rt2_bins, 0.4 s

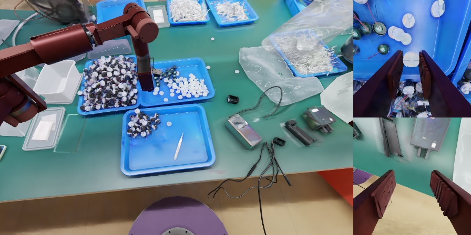R 437 -562 155, 0 -1 -100, 50 -87 1, 43. L 648 117 66, 1 0 -100, -99 -15 -1, 18. Base. Head 0 60. Camera 185 0 610, 50 1 -87, 0 -100 -1

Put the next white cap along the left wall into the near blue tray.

0 128 128 128 128 128 128 139 77 85 137 127 129 129 224 128 128 128 128 128
